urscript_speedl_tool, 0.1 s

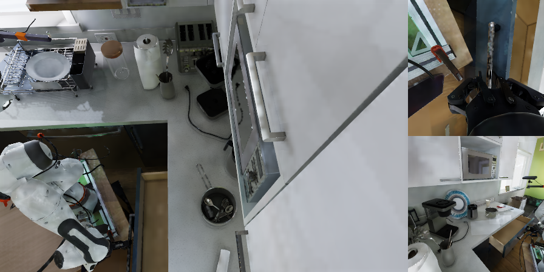R -362 1391 127, 53 81 25, 83 -56 6, 34. Camera 1315, 1 89 46, 100 -1 0

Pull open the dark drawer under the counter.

speedl(in_tool([0.000, 0.009, -0.023, -0.03, -0.01, 0.00]), a=5)
rq_move(157)
